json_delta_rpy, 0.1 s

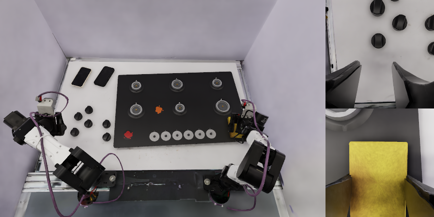R 286 -401 48, 71 0 -70, -1 -100 -2, 70. L 192 462 172, 71 -1 -71, 1 -100 2, 46. Camera -166 5 992, 50 -1 -87, 3 -100 2

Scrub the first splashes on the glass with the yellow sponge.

{"right": {"position": {"x": 4.4, "y": 0.1, "z": 0.8}, "rotation": {"roll": 0.0, "pitch": -0.2, "yaw": 0.1}, "grip": 0.35}, "left": {"grip": 0.54}}
